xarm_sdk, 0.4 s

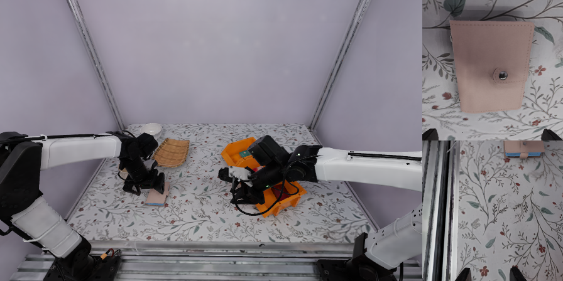R 169 -52 155, 3 66 -75, 100 -5 -1, 33. L 239 253 74, -1 -14 -99, -4 -99 14, 90. Camera -169 8 666, 77 2 -64, 2 -100 -1
right.set_servo_cartesian([168.7, -52.0, 155.3, -179.5, -41.3, 86.9])
right.set_gripper_position(309)
left.set_servo_cartesian([238.8, 253.4, 74.0, 171.8, 0.3, -2.1])
left.set_gripper_position(850)

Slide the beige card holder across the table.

right.set_servo_cartesian([168.5, -52.3, 155.0, -179.6, -41.2, 87.1])
right.set_gripper_position(300)
left.set_servo_cartesian([246.5, 250.5, 60.1, 171.8, 0.6, -2.7])
